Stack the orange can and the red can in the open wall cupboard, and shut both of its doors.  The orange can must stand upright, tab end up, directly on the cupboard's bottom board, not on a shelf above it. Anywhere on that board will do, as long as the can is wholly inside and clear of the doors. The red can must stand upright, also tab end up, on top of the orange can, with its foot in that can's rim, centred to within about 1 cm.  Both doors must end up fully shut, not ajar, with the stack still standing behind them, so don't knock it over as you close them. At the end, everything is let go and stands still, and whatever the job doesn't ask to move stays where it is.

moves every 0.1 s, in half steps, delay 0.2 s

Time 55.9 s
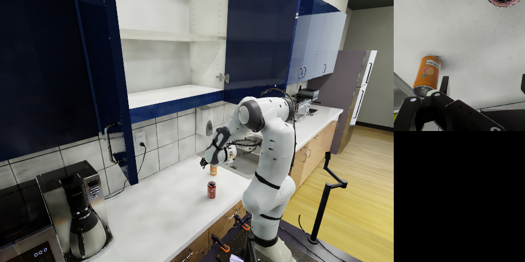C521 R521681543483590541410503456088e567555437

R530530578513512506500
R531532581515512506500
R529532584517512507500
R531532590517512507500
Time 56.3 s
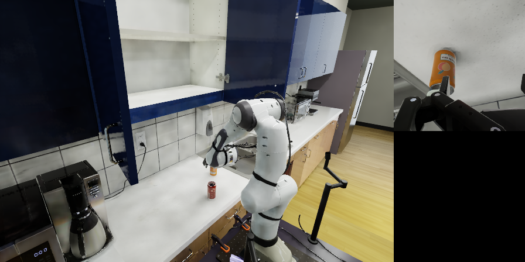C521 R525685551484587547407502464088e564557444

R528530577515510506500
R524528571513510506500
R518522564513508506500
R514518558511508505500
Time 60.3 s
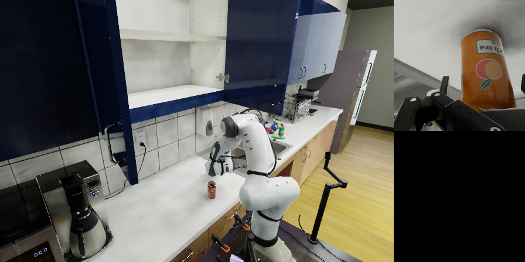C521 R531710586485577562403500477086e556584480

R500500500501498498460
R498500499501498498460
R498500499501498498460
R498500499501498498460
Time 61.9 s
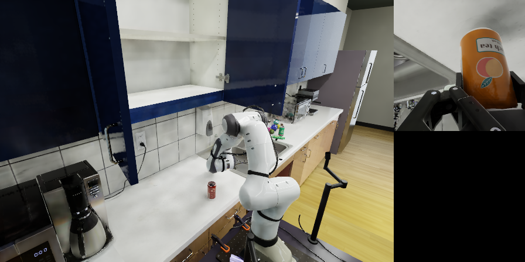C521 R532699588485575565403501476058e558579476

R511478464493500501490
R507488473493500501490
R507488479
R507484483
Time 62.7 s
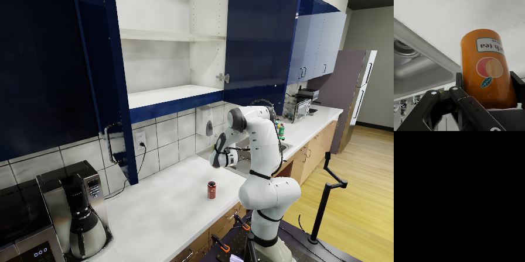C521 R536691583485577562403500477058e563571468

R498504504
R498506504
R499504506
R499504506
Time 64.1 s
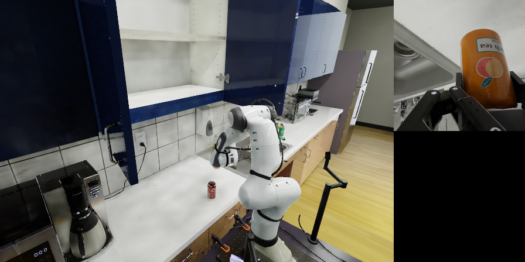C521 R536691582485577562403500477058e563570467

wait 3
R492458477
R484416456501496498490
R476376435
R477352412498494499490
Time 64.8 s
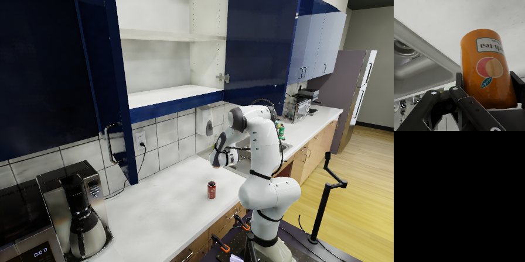C521 R535689582485577562403500476058e563569466

R489384415
R493386405
R495388400494498499490
R487376394494496499490
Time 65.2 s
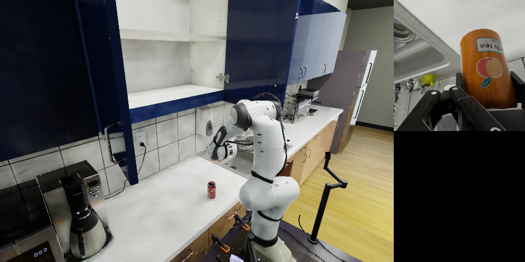C521 R530673579483575564404501473058e564562455

R482364390496496500490
R487356388496496500490
R485354387
R480356389496494500490
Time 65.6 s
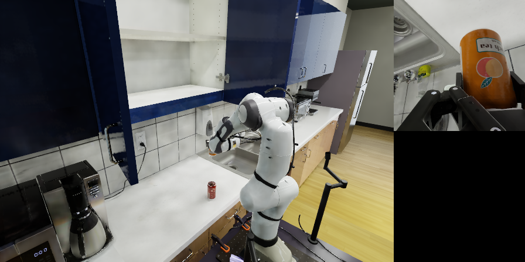C521 R527654568481576563404501471058e570555436

R475360391496494500490
R473364395496494500490
R470366398496494500490
R465364404496494500490
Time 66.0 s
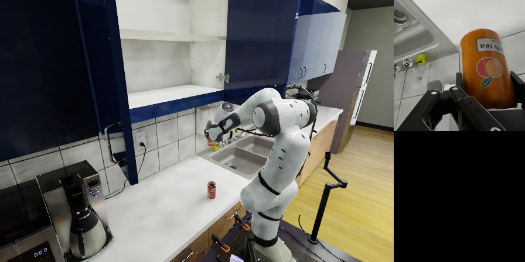C521 R524634559480576562405501469058e577552418

R461362414497494503490
R456360420497494503490
R453362423494492504490
R448362428494492504490
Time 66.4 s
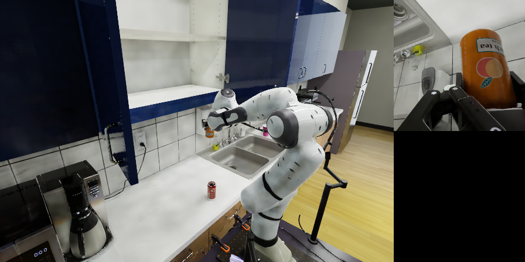C521 R519611546479576562406502466058e584554401

R443362430494492504490
R442362433495492502490
R438364436493492501490
R436364437493492501490
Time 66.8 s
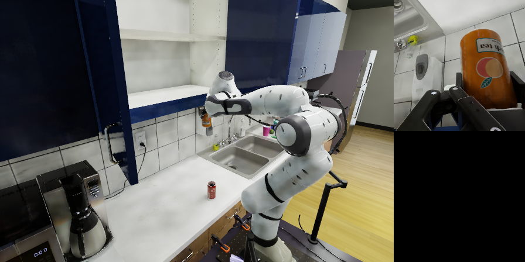C521 R513589537477575562407502464058e587556395

R435364439492490503490
R432364440492490503490
R430364446492490503490
R422368449490490502490
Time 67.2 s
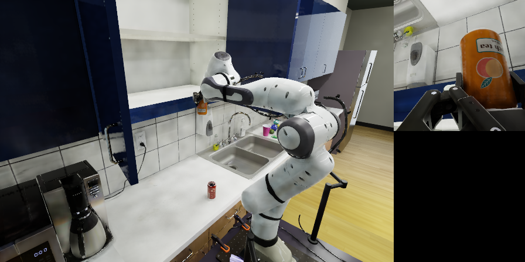C521 R506568528476575562408502461058e587556394

R415370455491490501490
R402398469491490501490
R392424484491492501490
R386446497491492501490
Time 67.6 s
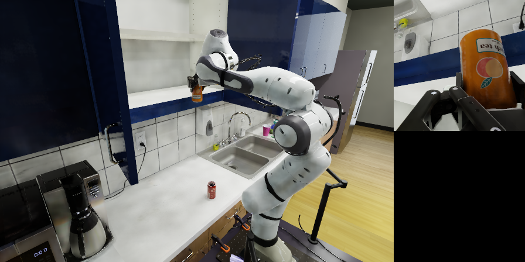C521 R500550521475574562409502459058e585555397

R411470503491494501490
R412484512494496499490
R412494517494496498490
R400498516
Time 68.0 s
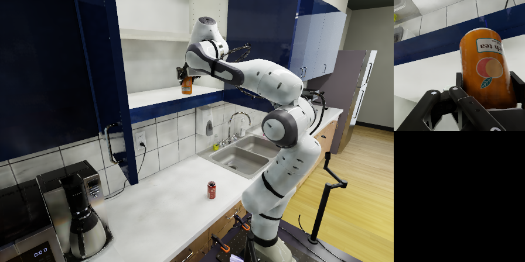C521 R485540519472575560410500457058e577553407

R415500509494496498490
R413504515
R415506520
R416506523
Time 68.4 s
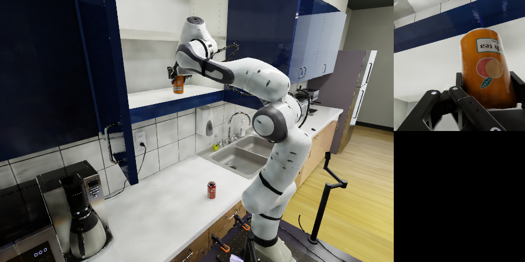C521 R474540522472576559410500457058e570552415

R429506517
R444512519
R459516519
R471518518
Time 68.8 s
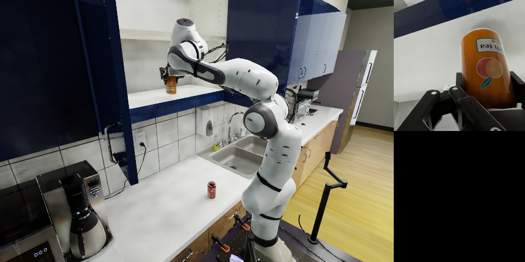C521 R464541526472576559410500457058e564553423

R475518513
R477514508
R480512502
R482512497
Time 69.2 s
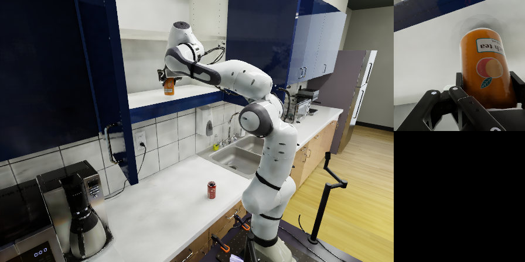C521 R461544529473577558410500457058e561554427

R483514495
R485518494
R485522494
R486520492
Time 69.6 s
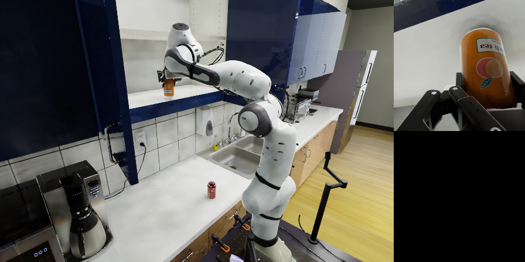C521 R460545530473577557410500457058e561554427

R489516491
R491510490
R494508489
R494508489
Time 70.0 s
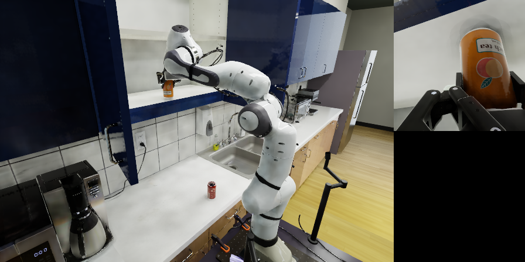C521 R460547531473577557410500457058e561554427

R494508489
R498506488
R500502489
R503502493
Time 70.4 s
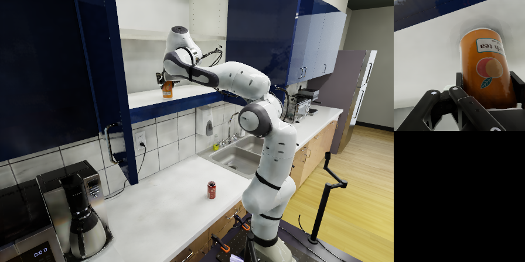C521 R458548530472577558410500456058e561554427

R502502496
hold
hold
hold
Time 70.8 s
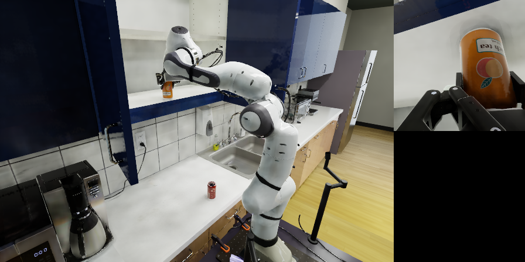C521 R459548529472577558410501456058e562554426

hold
hold
hold
hold
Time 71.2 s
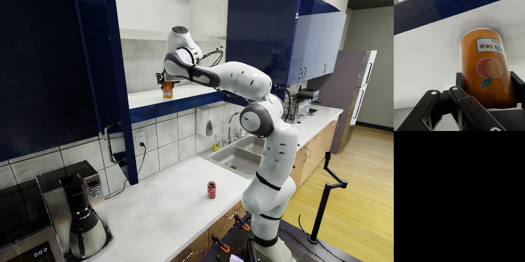C521 R459548529472577558410500456058e562554426

R497502501500500500531
R497502501500500500531
R497502501500500500531
R497502501500500500522
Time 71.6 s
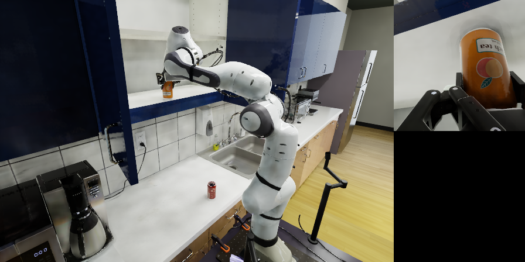C521 R459548529472577557410500456058e562554426

R499502502500500500512
hold
hold
hold
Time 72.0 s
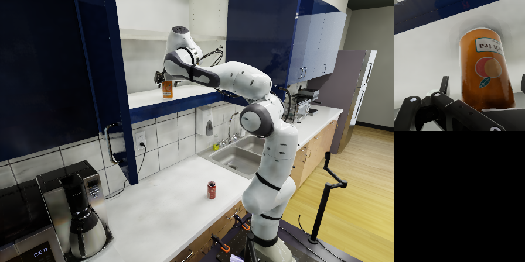C521 R459548529471577557410500456088e562553425

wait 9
R514498473
R527496446
R535494430
R547492411503504499500
R555494402503508499500
R561498400503510499500
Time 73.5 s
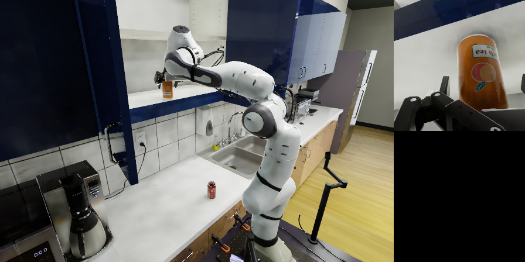C521 R460547525471577557411500455088e564553422

R564510397501516498500
R568518398501520498500
R570526397501524498500
R557524422502520496500
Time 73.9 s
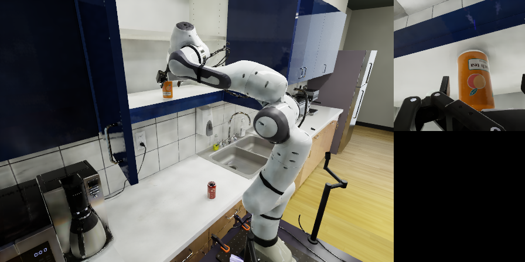C521 R466545513472575560410500457088e571552412

R556546441504522495500
R555568458506524496500
R557588468507528494500
R546570479508522497500
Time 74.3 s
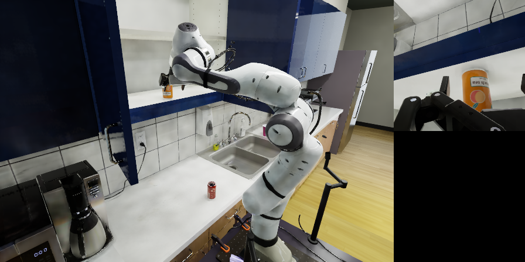C521 R472548502476575561407499464088e577554402

R542572488510522498500
R541574496512520498500
R541586500512522497500
R537568501512518497500
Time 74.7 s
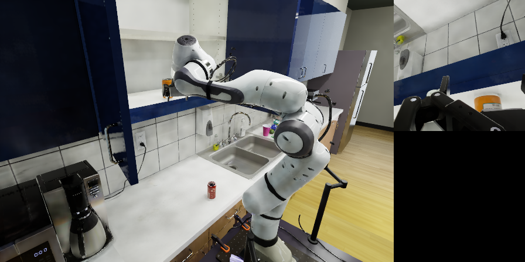C521 R476558499481576563404500471088e581555396

R537570501512520497500
R539572501513520499500
R540582502513522499500
R536564502512518498500
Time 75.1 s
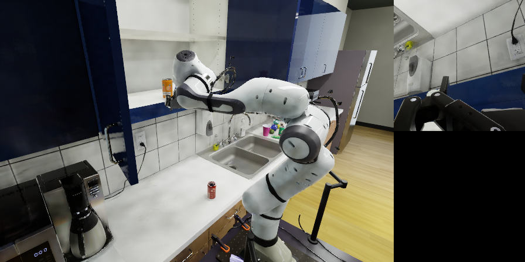C521 R480572499487575565402501478088e584557391

R536566502512518497500
R537568505514520497500
R539578506514522497500
R533562503514518497500
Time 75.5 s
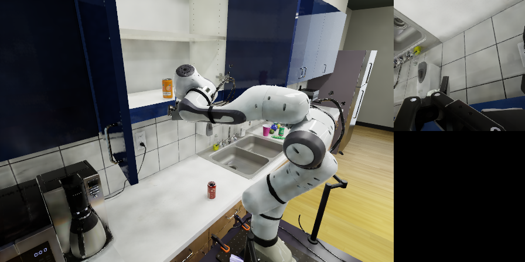C521 R483583499491574567401502485088e585559387

R533562503514518497500
R534564506514518497500
R536574507514520497500
R532558507512516497500
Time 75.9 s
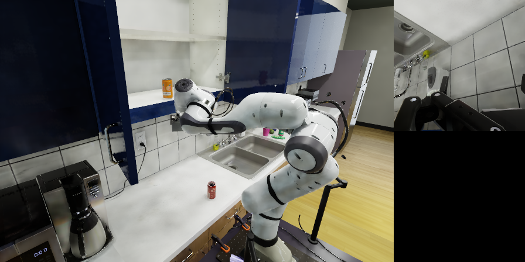C521 R486595499497572569400502493088e585560384

R532562507512518497500
R534564508513518499500
R535574509514520497500
R531556509514516497500
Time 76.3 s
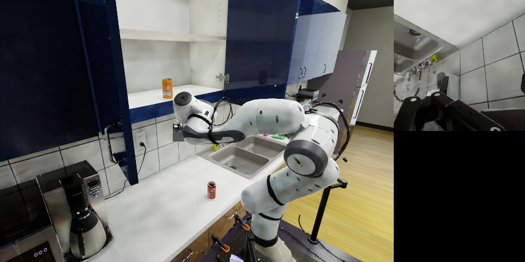C521 R490607500502571570400503500088e584561381

R531558509514516497500
R531560509514516497500
R535572511514518497500
R528556510512514497500
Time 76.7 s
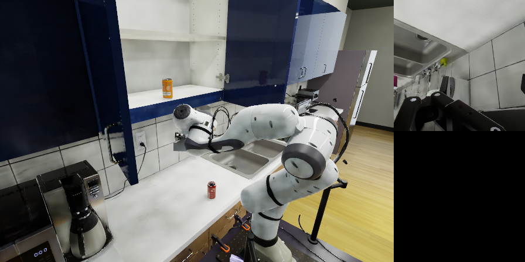C521 R493618500507570571400503507088e582562379

R528558510512516497500
R528562512513516499500
R529574514513518499500
R522560514512514498500
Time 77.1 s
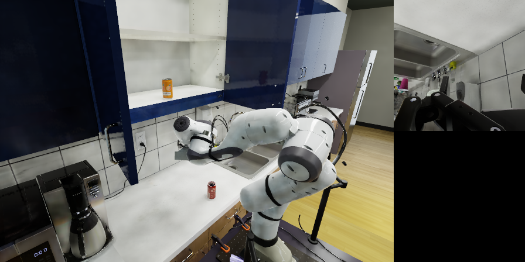C521 R498629501513568572401503514088e579562378

R522564514511514496500
R522568516510514498500
R523580517510516498500
R518564514510512498500
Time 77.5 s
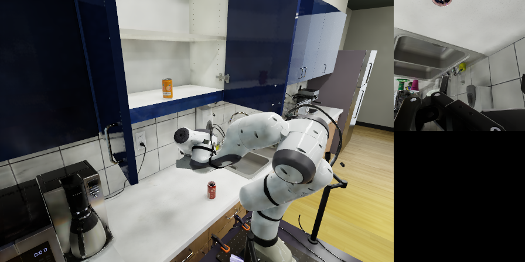C521 R502639502518566573402503522088e574563377

R518568514510512498500
R517570516510514498500
R522582516510516498500
R515566515507512499500
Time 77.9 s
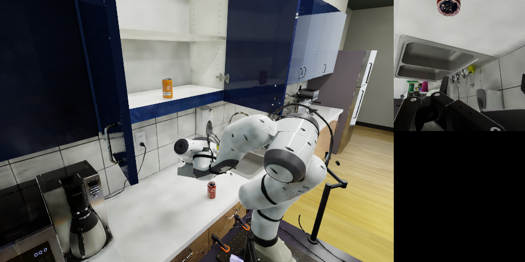C521 R506650503523564573404503528088e568562379

R515570515506512501500
R515574515506512501500
R519584517507514499500
R512570512505512498500
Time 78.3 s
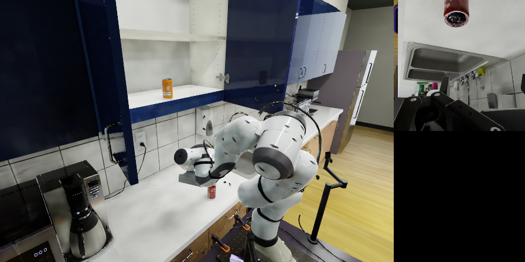C521 R510661504529562573406502535088e560562382

R512572514504512500500
R512574514506512501500
R511580516506512501500
R503566514506510502500e448494576
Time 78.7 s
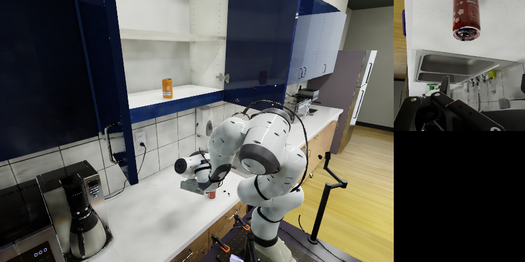C521 R514671505534561572409503541088e553561386

R497556516506510502500e454496572
R491548516505508504500
R489542515503508503500
R490534513504506502500
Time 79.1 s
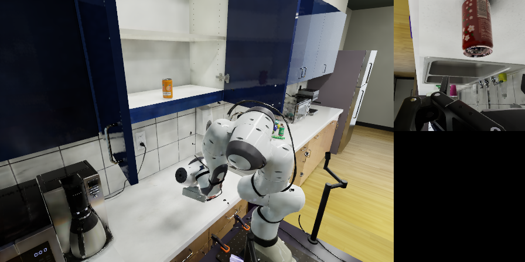C521 R518684506539559571412502547088e543562394

R488526512504504502500
R486520512
R486516513506500502500
R487514514506500502500
